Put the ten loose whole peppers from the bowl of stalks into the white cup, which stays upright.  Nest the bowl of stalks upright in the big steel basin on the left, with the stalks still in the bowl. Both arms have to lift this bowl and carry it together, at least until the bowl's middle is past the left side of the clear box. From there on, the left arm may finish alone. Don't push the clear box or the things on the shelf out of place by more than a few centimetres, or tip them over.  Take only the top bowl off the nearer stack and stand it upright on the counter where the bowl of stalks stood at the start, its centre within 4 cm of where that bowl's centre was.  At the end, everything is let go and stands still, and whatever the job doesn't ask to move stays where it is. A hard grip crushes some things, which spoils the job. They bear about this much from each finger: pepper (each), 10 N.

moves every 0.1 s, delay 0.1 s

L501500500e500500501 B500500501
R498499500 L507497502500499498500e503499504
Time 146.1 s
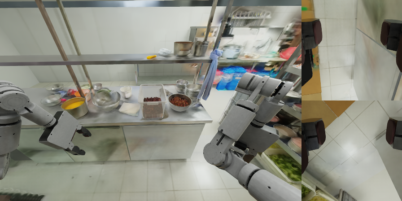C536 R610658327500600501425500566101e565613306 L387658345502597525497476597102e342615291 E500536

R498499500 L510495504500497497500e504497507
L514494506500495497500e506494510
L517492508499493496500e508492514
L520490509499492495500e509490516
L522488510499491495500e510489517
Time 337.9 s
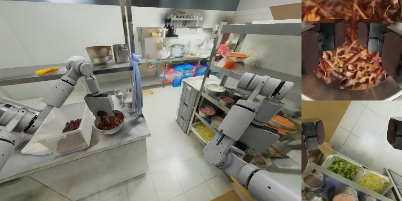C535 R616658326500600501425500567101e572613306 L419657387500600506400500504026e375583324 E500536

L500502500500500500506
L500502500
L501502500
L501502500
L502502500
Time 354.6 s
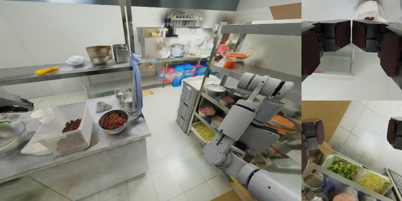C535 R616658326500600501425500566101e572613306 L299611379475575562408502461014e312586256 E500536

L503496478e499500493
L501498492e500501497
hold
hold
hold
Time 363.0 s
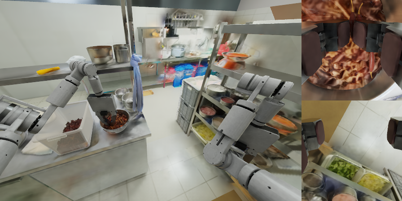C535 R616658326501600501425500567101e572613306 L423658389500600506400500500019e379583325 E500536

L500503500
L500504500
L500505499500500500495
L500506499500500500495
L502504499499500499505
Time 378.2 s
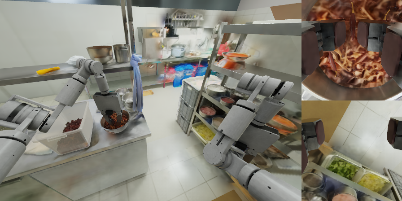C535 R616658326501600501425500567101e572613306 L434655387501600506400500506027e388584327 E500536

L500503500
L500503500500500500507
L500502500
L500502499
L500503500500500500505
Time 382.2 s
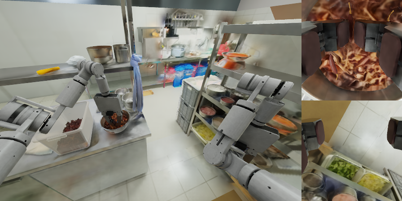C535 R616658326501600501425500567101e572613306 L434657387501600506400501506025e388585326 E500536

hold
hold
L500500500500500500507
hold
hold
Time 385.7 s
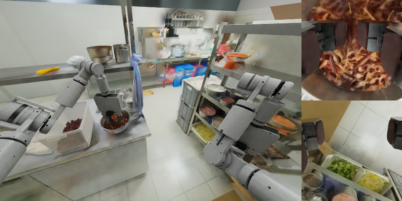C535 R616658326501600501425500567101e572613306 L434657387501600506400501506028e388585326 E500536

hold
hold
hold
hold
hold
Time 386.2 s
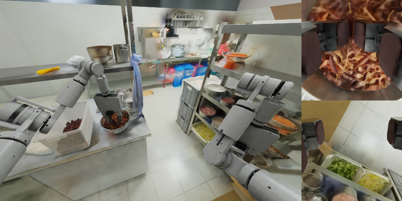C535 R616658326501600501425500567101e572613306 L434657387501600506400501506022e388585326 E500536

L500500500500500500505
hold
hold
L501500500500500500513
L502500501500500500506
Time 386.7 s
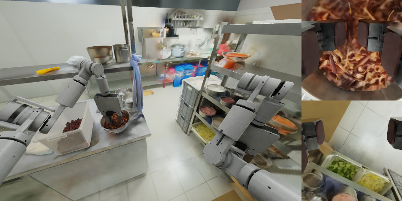C535 R616658326501600501425500567101e572613306 L434657387501600506400501506030e388585326 E500536

L501502501
L500504500500500500509
L500504500500500500492
L500504500
L500505500500500500491
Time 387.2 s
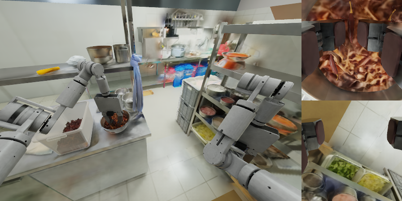C535 R616658326501600501425500567101e572613306 L435658387501600506400501506026e388586326 E500536

L500505500
L500505499500499500492
L500505499
L500504500
L500503500
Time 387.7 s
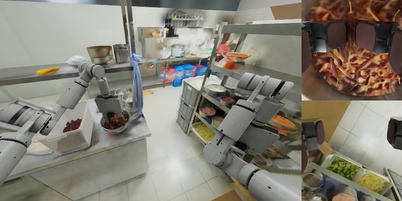C535 R616658326501600501425500567101e572613306 L436660387501600506400501506011e388587326 E500536

hold
hold
L500499500
L500497500
L500497500
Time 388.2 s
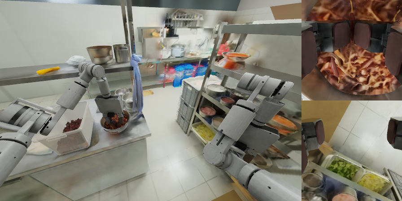C535 R616658326501600501425500567101e572613306 L436660387502600506400501506013e388587326 E500536

L500497500
L500497500
L500497500
L500493500
L500490500500500500507
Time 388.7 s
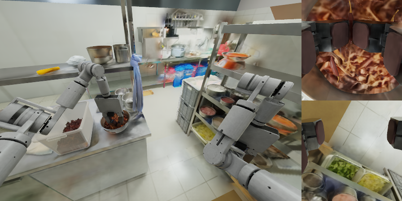C535 R616658326501600501425500567101e572613306 L435659387501600506400501506013e388586326 E500536

L500490505
L501490509
L501489510
L501489510500500500507
L501494506
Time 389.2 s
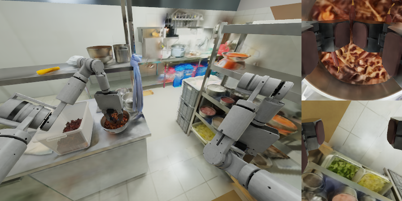C535 R616658326501600501425500567101e572613306 L435653390501600505400501505014e390581327 E500536

L500498502
hold
hold
hold
hold
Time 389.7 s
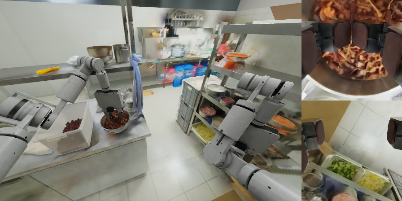C535 R616658326501600501425500567101e572613306 L435652391501600505400501505011e391580328 E500536

L500500500500500500507
hold
hold
hold
hold
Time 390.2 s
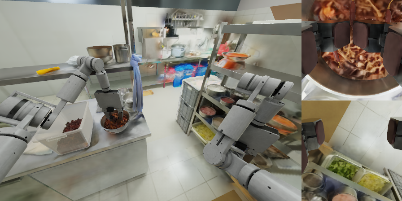C535 R616658326501600501425500567101e572613306 L435652391501600505400501505012e391580328 E500536

hold
L500500500500500500507
hold
hold
hold
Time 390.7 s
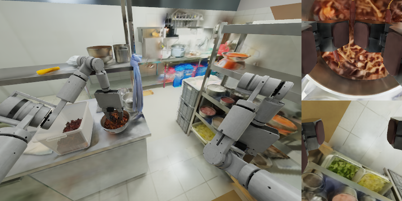C535 R616658326501600501425500567101e572613306 L435652391501600505400501505014e391580328 E500536

hold
hold
L500500500500500500506
L500500500500500500505
hold
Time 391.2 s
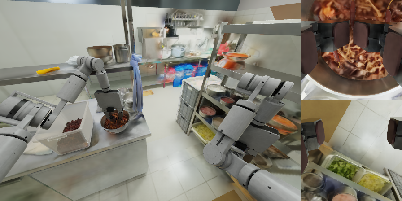C535 R616658326501600501425500567101e572613306 L435652391501600505400501505014e391580328 E500536

hold
hold
hold
L500500500500500500507
hold
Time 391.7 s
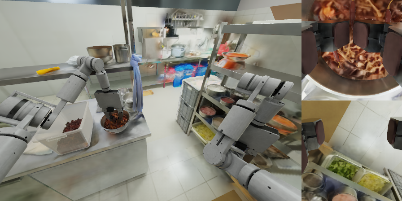C535 R616658326501600501425500567101e572613306 L435652391501600505400501505014e391580328 E500536

hold
hold
hold
hold
hold
L500501500500500500507
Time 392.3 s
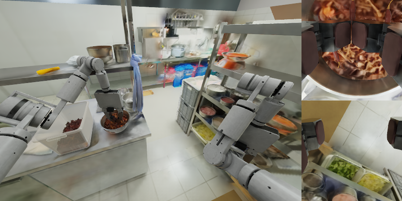C535 R616658326501600501425500567101e572613306 L435652391501600505400501505013e391580328 E500536

hold
hold
hold
hold
hold
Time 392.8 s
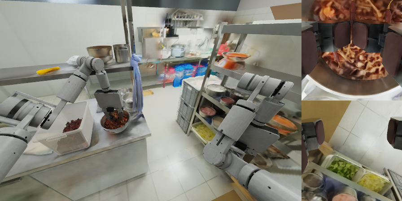C535 R616658326501600501425500567101e572613306 L435652391501600505400501505011e391580328 E500536

L501500500500501500507
hold
hold
hold
hold
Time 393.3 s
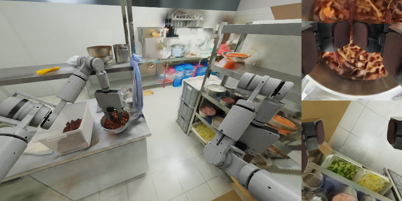C535 R616658326501600501425500567101e572613306 L435652391501600505400501506012e391580328 E500536

hold
hold
hold
hold
hold
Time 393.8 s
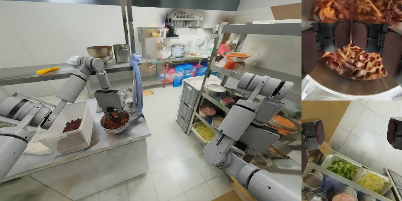C535 R616658326501600501425500567101e572613306 L435652391501600505400501506012e391580328 E500536

hold
hold
hold
hold
hold
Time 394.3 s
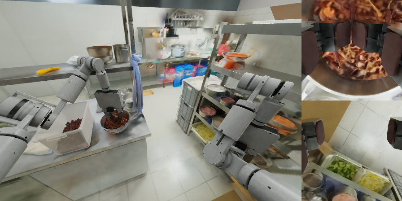C535 R616658326501600501425500567101e572613306 L435652391501600505400501506013e391580328 E500536

L499503496500500500515
L499506493500500500515
L499506493
L498506493
L498506495
L499507497
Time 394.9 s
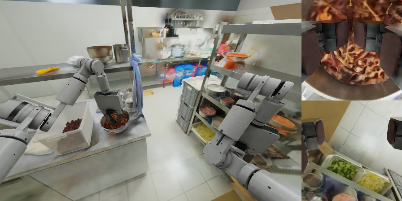C535 R616658326501600501425500567101e572613306 L434655389500600506400500506023e389583327 E500536

L500507498
L500506498
L500504499
L499504500500499500505
L499504500
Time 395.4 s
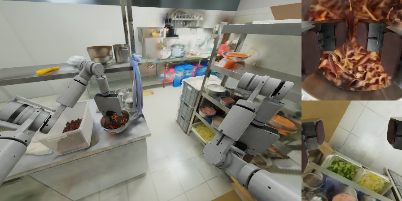C535 R616658326501600501425500567101e572613306 L434657388500600506400500506025e388585326 E500536

L500504499
L500504499500500500495
L500504500500500500494
L499503500500500500506
L500503500500500500494
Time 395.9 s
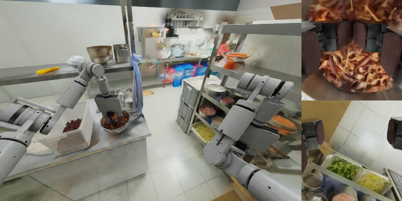C535 R616658326501600501425500567101e572613306 L435659388501600506400501506018e388586326 E500536

L500503500500500500494
L500503500
L499502500500500500506
L499502500
L500503500500500500508
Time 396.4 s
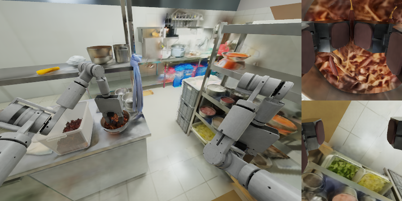C535 R616658326501600501425500567101e572613306 L435660388501600506400501506010e388587326 E500536

L500502500
hold
L499499499
L499498499
L500497500
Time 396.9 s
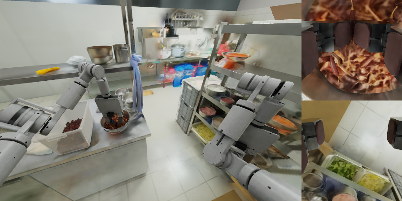C535 R616658326501600501425500567101e572613306 L436660388502600506400501507013e388587326 E500536

L500497500
L500498500
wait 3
L500498500
L500495500
L500493500
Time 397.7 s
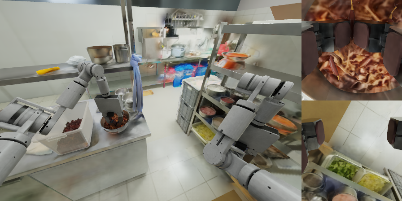C535 R616658326501600501425500567101e572613306 L435659387502600506400501506013e388586326 E500536

L500491500
L500490505
L501490509
L501490510
L501490510
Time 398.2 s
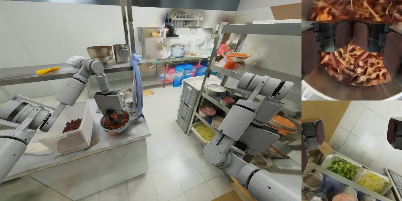C535 R616658326501600501425500567101e572613306 L435654389502600505400501506013e389582327 E500536

L500494506
L500498502
hold
hold
L500496501500499500500e501497501
L500486502502496501500e499491501
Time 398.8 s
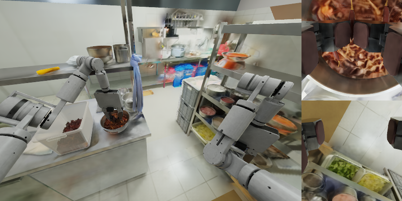C535 R616658326501600501425500567101e572613306 L435652391502600506400501506013e390579328 E500536

L500472502505492501500e494484502
L499461501507490501500e490478501
L497454499508488501500e488472501
L495451495508487501500e487468500
L492451492508486502500e487466499
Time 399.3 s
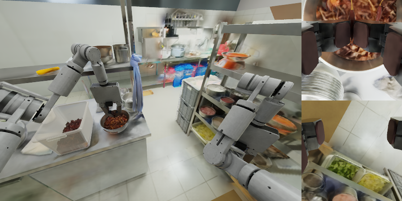C535 R616658326501600501425500567101e572613306 L435635391498599516401500487013e387569328 E500536

L489454488508485502500e487466497
L487460485508486502500e486468496
L485467484507487503500e487472495
L485473486506489503500e490476495
L488480489505492502500e491482495
